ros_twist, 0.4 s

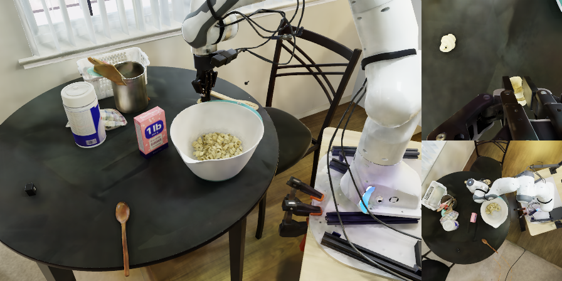R 557 -231 117, -8 16 -98, 23 96 13, 18. Camera 185 801 839, 25 -72 -64, -95 -32 0

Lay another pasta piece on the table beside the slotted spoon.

twist: {linear: {x: 0.004, y: -0.002, z: -0.122}, angular: {x: 0.10, y: -0.03, z: 0.15}}
gripper: {position: 0.018}
